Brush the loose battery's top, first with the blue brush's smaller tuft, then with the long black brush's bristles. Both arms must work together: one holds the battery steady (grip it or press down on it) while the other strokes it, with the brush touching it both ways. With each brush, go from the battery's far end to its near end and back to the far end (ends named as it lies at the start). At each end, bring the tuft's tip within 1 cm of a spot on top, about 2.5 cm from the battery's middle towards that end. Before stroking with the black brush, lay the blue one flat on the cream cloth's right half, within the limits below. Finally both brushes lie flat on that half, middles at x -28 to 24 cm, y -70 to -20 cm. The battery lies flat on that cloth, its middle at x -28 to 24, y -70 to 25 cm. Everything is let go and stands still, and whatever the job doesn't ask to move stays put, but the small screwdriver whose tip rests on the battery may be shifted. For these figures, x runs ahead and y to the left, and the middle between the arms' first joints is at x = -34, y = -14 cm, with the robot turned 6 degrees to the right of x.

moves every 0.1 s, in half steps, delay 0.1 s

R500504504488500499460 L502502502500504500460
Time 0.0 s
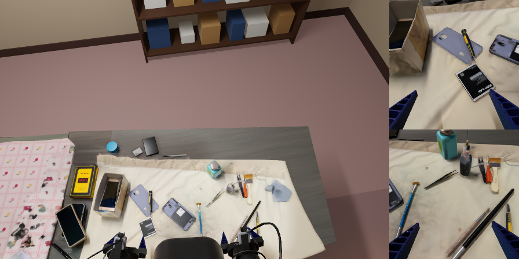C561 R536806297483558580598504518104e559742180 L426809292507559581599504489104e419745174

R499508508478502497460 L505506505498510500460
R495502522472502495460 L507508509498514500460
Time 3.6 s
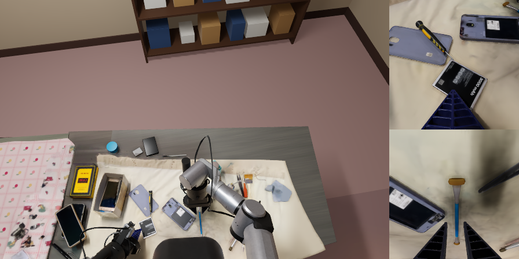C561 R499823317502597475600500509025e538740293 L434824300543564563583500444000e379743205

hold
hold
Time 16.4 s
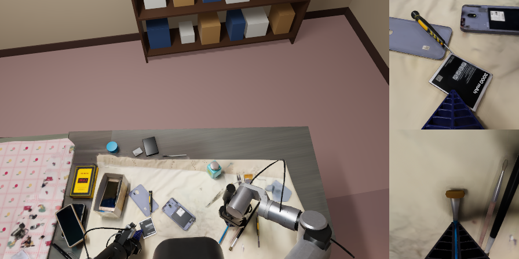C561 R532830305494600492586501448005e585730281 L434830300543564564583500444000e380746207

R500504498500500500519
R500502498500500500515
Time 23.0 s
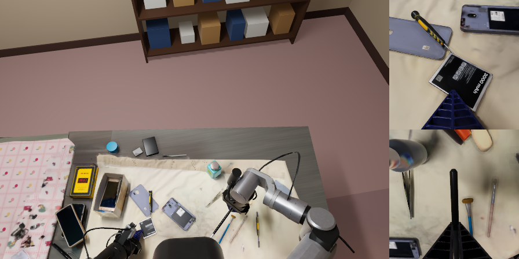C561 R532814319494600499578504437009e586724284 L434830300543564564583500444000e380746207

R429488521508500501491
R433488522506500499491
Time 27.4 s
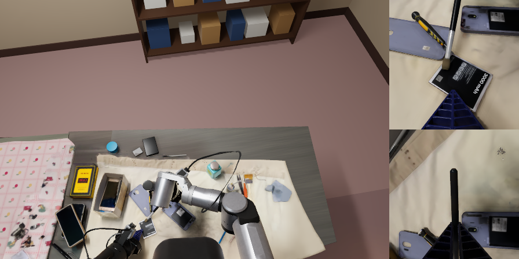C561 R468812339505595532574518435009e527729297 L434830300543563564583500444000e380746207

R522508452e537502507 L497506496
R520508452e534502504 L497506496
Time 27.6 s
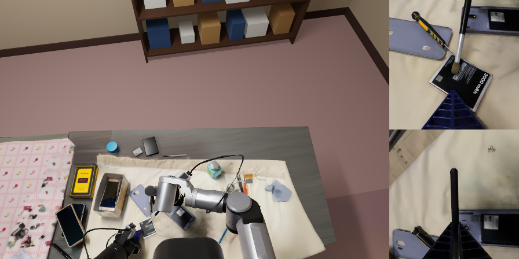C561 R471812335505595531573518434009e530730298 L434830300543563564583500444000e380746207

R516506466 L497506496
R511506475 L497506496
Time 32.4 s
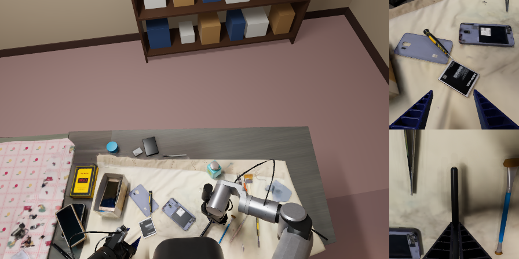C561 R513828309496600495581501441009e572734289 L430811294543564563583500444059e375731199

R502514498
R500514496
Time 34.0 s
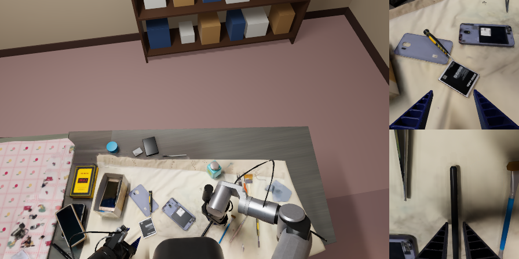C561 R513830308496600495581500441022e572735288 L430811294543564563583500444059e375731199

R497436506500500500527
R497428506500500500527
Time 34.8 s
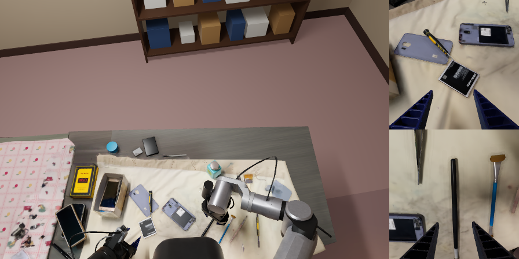C561 R513818309496600494581500441048e574729290 L430811294543564563583500444059e375731199

hold
hold
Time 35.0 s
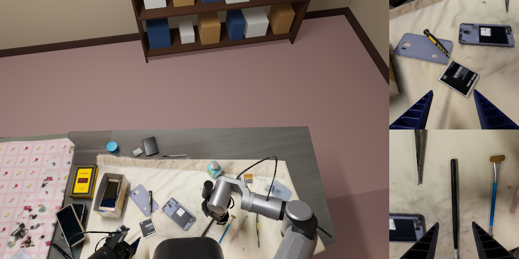C561 R513818309496600495581500441048e574729290 L430811294543564563583500444059e375731199

hold
hold
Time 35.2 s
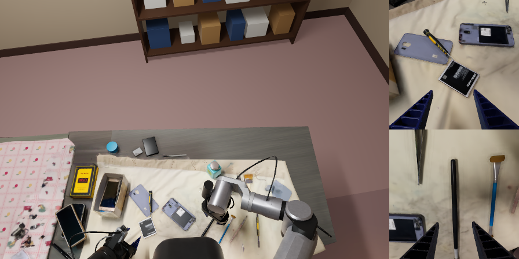C561 R513818309496600495581500441048e574729290 L430811294543564563583500444059e375731199

hold
hold
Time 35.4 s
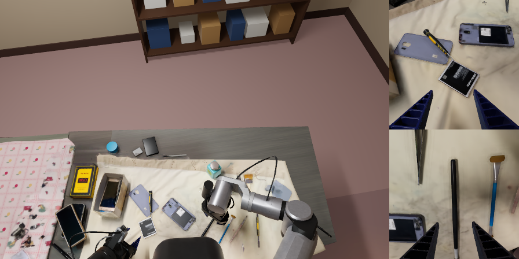C561 R513818309496600495581500441048e574729290 L430811294543564563583500444059e375731199

hold
hold
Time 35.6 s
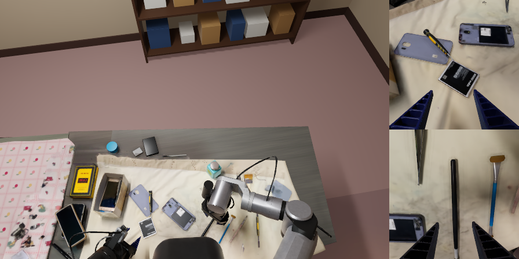C561 R513818309496600495581500441048e574729290 L430811294543564563583500444059e375731199

hold
hold
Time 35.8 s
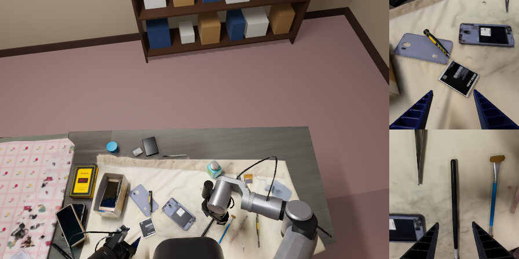C561 R513818309496600495581500441048e574729290 L430811294543564563583500444059e375731199

done
